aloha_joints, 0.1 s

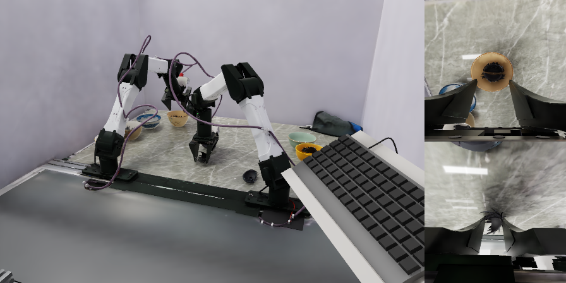R joints 53 125 93 -59 0 49, 208 23 20, -1 -1 -100, 7 -100 1, 45. L joints -3 131 117 -43 0 1, 547 280 98, 54 -3 -84, -6 -100 0, 80. Camera -875 -388 592, 87 30 -40, 32 -95 0
[-0.053, 2.290, 2.036, -0.750, 0.006, 0.012, 0.93, 0.929, 2.189, 1.625, -1.032, -0.002, 0.863, 0.53]

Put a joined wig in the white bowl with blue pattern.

[-0.062, 2.084, 1.762, -0.601, 0.142, 0.104, 0.93, 0.869, 2.087, 1.651, -1.052, -0.110, 0.814, 0.45]
